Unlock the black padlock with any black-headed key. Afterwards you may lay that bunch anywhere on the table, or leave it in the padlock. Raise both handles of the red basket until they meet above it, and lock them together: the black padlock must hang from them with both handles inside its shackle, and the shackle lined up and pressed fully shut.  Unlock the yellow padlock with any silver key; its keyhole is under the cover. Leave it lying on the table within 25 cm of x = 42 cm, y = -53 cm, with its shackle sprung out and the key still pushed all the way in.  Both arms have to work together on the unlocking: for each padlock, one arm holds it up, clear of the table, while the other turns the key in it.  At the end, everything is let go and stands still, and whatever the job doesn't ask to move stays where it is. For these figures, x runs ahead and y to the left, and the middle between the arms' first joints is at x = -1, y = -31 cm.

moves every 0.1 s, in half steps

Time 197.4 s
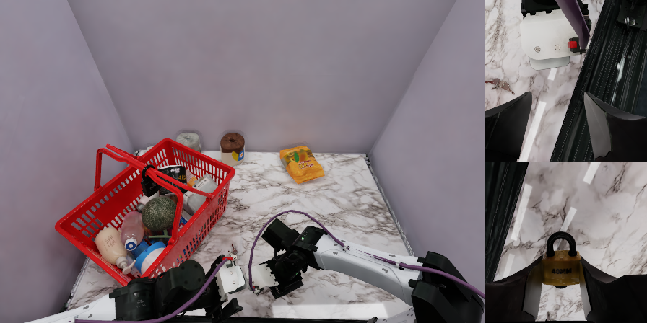C547 R529697310467593486453496588044 L499672297583548528532500405068

R510530463489484495490
R509534473487490493490
R509540475487492493490
R508542477489494493490
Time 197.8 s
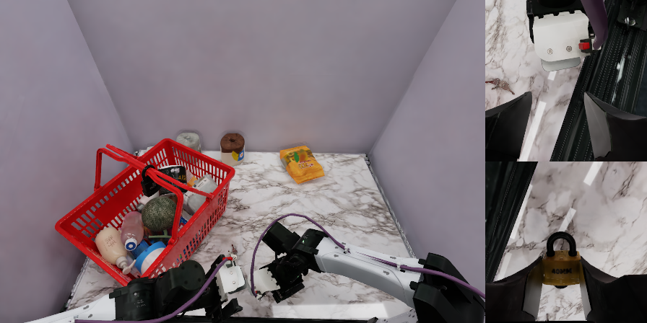C547 R529698308467593485450496587044 L499672297583548528532500405068

R506546477489494493490
R508546477487494493490
R506540477487494493490
R506536479487494493490
